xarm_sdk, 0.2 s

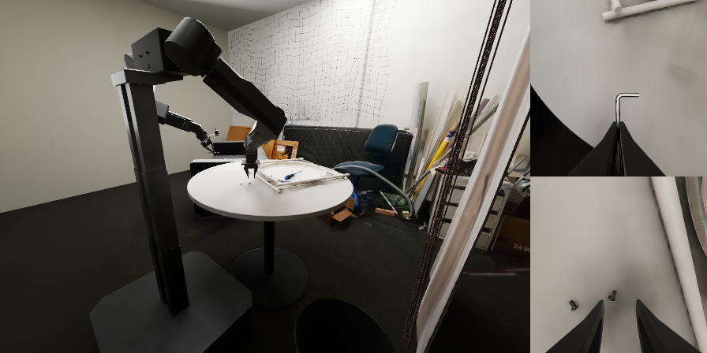R 391 -53 44, 5 5 -100, 68 -73 0, 31. L 387 308 147, 40 -29 -87, -58 -81 0, 3. Camera -384 -854 409, 71 63 -31, 67 -75 0
right.set_servo_cartesian([391.5, -52.6, 43.7, -179.7, -3.9, 43.2])
right.set_gripper_position(262)
left.set_servo_cartesian([386.6, 308.2, 146.7, 179.8, -29.6, -35.3])
left.set_gripper_position(28)

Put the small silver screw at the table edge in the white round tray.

right.set_servo_cartesian([383.9, -50.0, 35.3, -179.7, -3.0, 44.6])
right.set_gripper_position(274)
left.set_servo_cartesian([386.5, 308.0, 146.7, 179.7, -29.5, -35.3])
left.set_gripper_position(0)
